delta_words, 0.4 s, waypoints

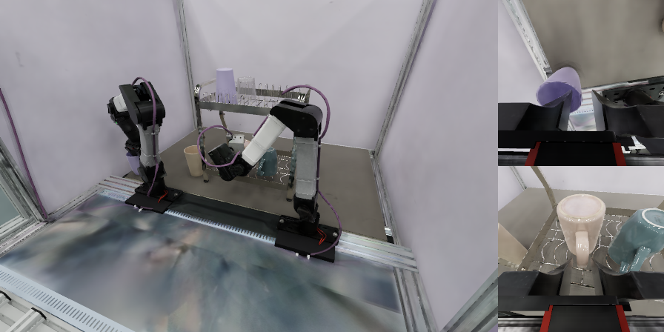R -43 484 820, 17 20 97, 98 1 -17, 40. L -490 493 899, 18 94 28, 87 -2 -49, 43. Camera 584, 0 51 86, 100 0 0

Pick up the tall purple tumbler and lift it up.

R left 22 up 42 near 56 tipaway 1 ccw 5 tipleft 5 open 1 L left 6 down 3 away 6 tipaway 2 tipleft 1 close 5
